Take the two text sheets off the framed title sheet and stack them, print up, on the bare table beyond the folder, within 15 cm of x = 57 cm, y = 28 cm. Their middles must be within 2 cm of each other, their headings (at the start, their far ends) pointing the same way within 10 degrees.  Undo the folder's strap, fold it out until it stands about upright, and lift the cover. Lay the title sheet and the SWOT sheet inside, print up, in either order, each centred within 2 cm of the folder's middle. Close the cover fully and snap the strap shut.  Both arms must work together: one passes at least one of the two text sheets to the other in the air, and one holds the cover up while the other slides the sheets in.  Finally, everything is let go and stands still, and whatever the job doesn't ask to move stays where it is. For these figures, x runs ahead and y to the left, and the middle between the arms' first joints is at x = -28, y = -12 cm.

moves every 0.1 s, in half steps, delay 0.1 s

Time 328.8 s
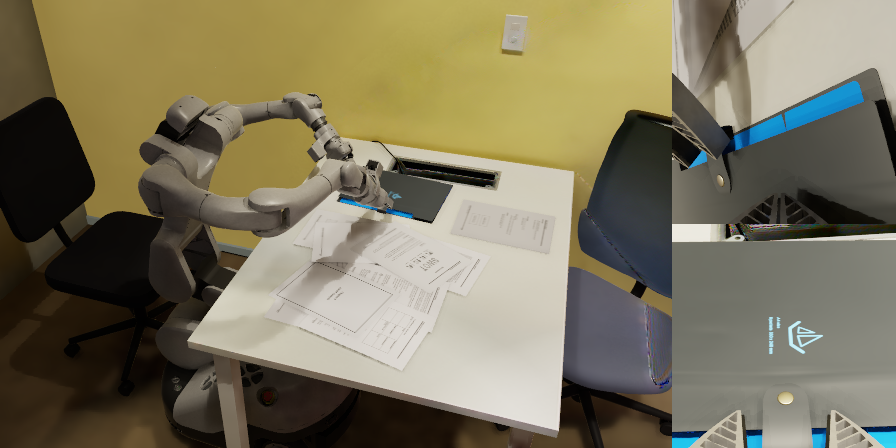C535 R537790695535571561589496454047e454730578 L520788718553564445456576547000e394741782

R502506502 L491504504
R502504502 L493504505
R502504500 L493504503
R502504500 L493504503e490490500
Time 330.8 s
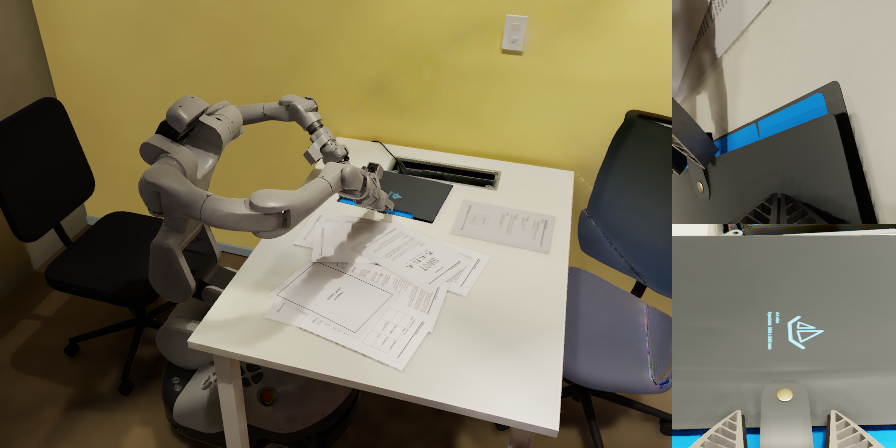C535 R538793696535571562589496454047e454731579 L517792719553564445456577547000e390741782

R500500500500498500494 L500504500
R500500500500500500488 L500504500
R502498498500500500488 L500504500
R500498500500500500488 L500504500
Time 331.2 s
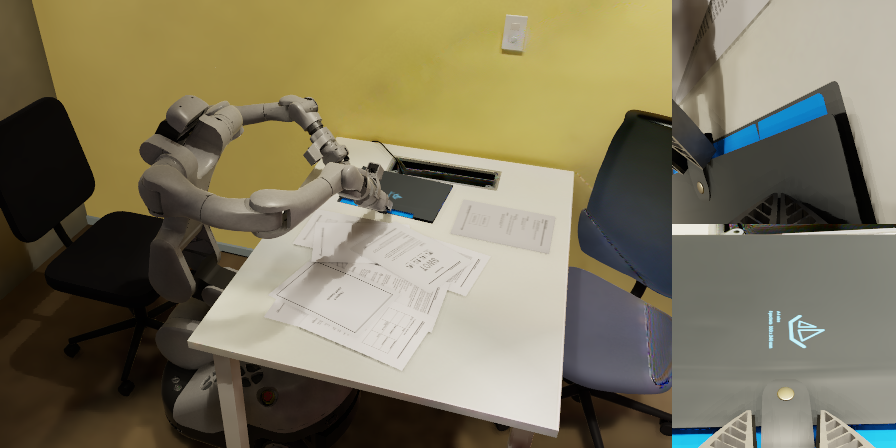C535 R538793696535571562589496455033e454731579 L517792719553564445456577547000e390741782

R498500502500500500488 L500504500
R498500502500500500488
R498498502502498500494
R498498502502498500494
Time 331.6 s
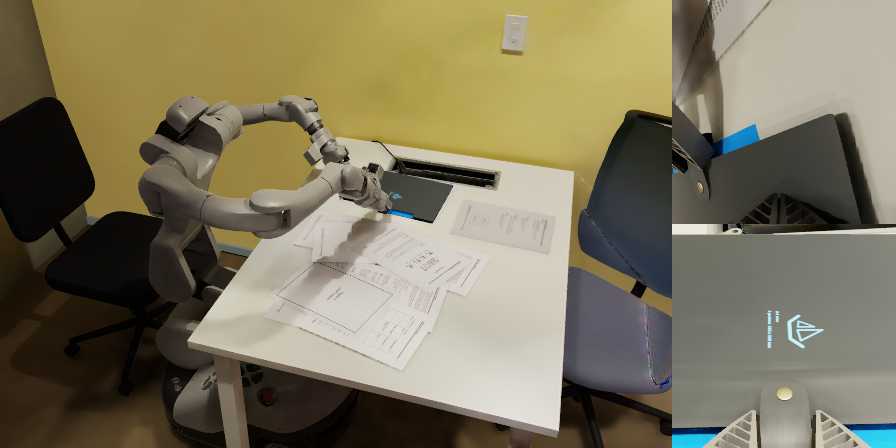C535 R538793696535571562589496455030e454731579 L517792719553564445456577547000e390741781

R498500502500500500494 L500504502
R498500502500500500504 L500504502
L500504502
hold
